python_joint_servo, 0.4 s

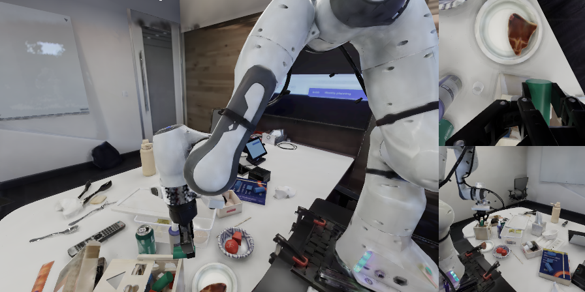R joints 17 24 21 -131 -8 145 -9, 372 325 210, -15 -4 -99, -79 61 10, 28. Camera 78 553 654, 62 -71 -34, -75 -67 3
arm.servo_j([0.300, 0.422, 0.370, -2.284, -0.147, 2.531, -0.163])
arm.gripper.move(0.028)

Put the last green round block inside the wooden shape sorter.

arm.servo_j([0.332, 0.549, 0.397, -2.137, -0.060, 2.500, -0.069])
arm.gripper.move(0.000)
